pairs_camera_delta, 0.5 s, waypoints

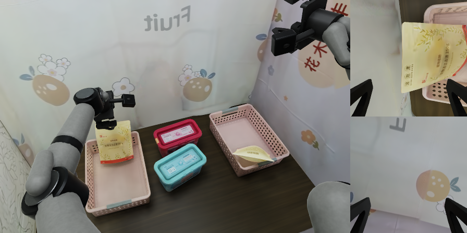R 245 -246 546, -52 -54 66, -26 -64 -73, 89. L -243 2 856, 1 44 90, 21 88 -43, 89. Camera 831, 0 -67 -75

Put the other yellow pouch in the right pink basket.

R: position x=+0 y=+0 z=+0 rotation rx=+0.1 ry=+0.0 rz=-0.1 grip=+1 | L: position x=+2 y=+55 z=+62 rotation rx=+0.0 ry=+0.7 rz=+0.3 grip=+1
